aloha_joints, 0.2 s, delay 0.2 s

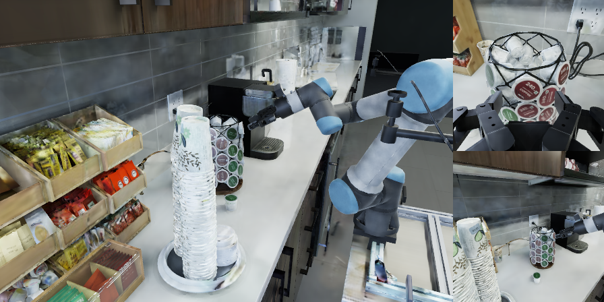R joints -218 -115 142 -161 -43 -37, 477 23 261, 83 28 -49, 32 -95 0, 70. Camera 66 1139 645, 39 -84 -39, -91 -42 0
[-3.814, -2.007, 2.470, -2.802, -0.744, -0.646, 0.82]

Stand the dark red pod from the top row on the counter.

[-3.821, -1.986, 2.482, -2.828, -0.718, -0.668, 0.82]
